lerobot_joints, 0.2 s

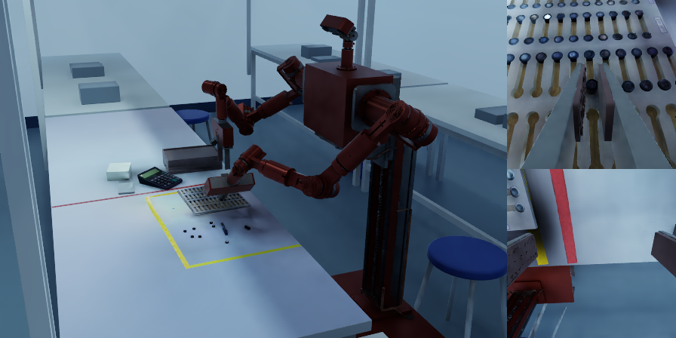R joints 139 -57 -102 -101 50 142 26, 310 -420 71, -3 -3 -100, -2 -100 3, 94. L joints -124 -113 152 -58 -46 50 36, 393 -180 26, 0 -77 -64, -100 1 -1, 9. Camera 944 1676 839, -32 -88 -34, -94 34 0
{"right_j1.pos": 139.3, "right_j2.pos": -57.4, "right_j3.pos": -102.1, "right_j4.pos": -101.0, "right_j5.pos": 49.9, "right_j6.pos": 141.6, "right_j7.pos": 25.6, "right_grip.pos": 100, "left_j1.pos": -124.1, "left_j2.pos": -113.0, "left_j3.pos": 151.6, "left_j4.pos": -58.3, "left_j5.pos": -46.3, "left_j6.pos": 50.3, "left_j7.pos": 36.3, "left_grip.pos": 10}

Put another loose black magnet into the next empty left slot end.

{"right_j1.pos": 139.3, "right_j2.pos": -57.4, "right_j3.pos": -102.1, "right_j4.pos": -101.0, "right_j5.pos": 49.9, "right_j6.pos": 141.6, "right_j7.pos": 25.6, "right_grip.pos": 100, "left_j1.pos": -124.0, "left_j2.pos": -113.1, "left_j3.pos": 151.2, "left_j4.pos": -57.6, "left_j5.pos": -47.0, "left_j6.pos": 50.0, "left_j7.pos": 37.0, "left_grip.pos": 0}
